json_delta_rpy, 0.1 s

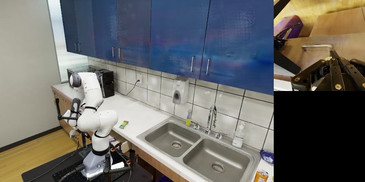R 129 394 124, 45 -35 -82, 29 93 -24, 0. Camera -471 -833 1081, 65 67 -35, 72 -70 0

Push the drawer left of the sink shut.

{"arm": {"position": {"x": 3.5, "y": 0.5, "z": -11.8}, "rotation": {"roll": -0.8, "pitch": -1.3, "yaw": 0.4}}}
